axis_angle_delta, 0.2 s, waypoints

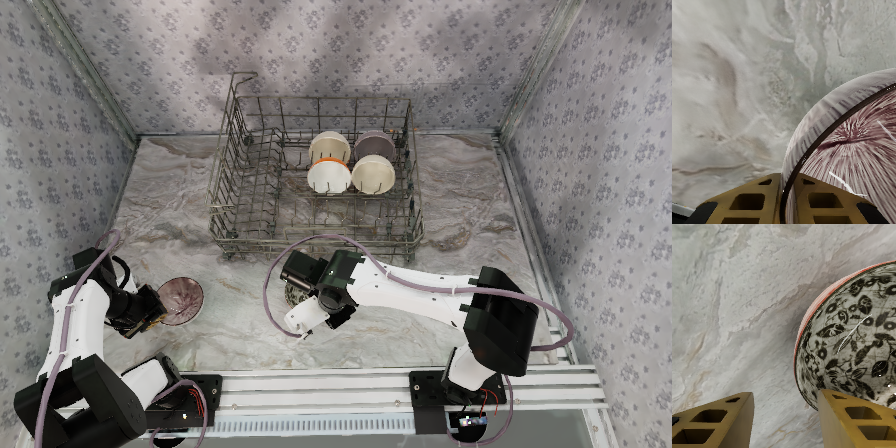R 156 -32 90, 14 9 -99, 79 58 17, 34. L 147 347 64, 11 -16 -98, 65 -74 19, 4. Camera -119 -48 902, 51 0 -86, -2 -100 -1

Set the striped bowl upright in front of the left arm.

right position: 0.4 1.0 -1.2; rotation: 0.93 -0.37 0.01 1.8; gripper: 3.4
left position: 0.3 0.2 -0.5; rotation: 0.60 -0.80 0.01 0.8; gripper: 0.0
